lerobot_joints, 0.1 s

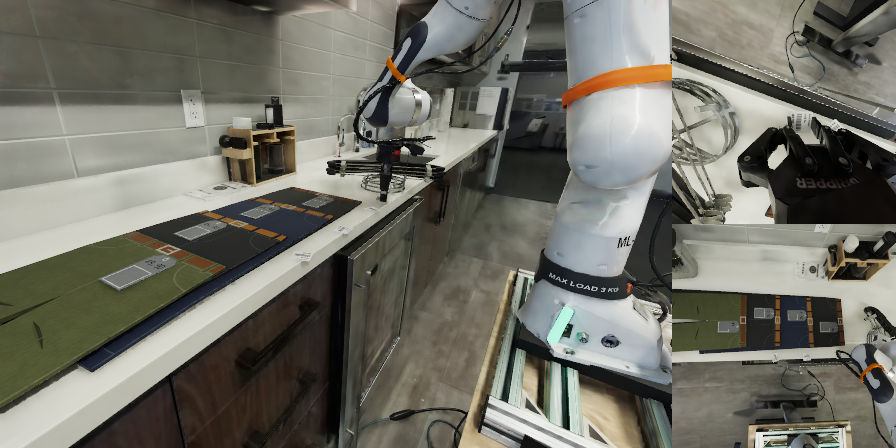R joints -9 17 -20 -124 11 141 -60, 495 -267 223, 0 1 -100, -39 92 1, 39. Camera 80 649 523, 50 -78 -37, -83 -55 3
{"j1.pos": -8.7, "j2.pos": 17.0, "j3.pos": -19.9, "j4.pos": -124.5, "j5.pos": 10.7, "j6.pos": 141.1, "j7.pos": -59.9, "grip.pos": 44}

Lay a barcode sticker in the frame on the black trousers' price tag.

{"j1.pos": -6.3, "j2.pos": 10.8, "j3.pos": -20.6, "j4.pos": -122.0, "j5.pos": 5.6, "j6.pos": 133.3, "j7.pos": -52.5, "grip.pos": 32}
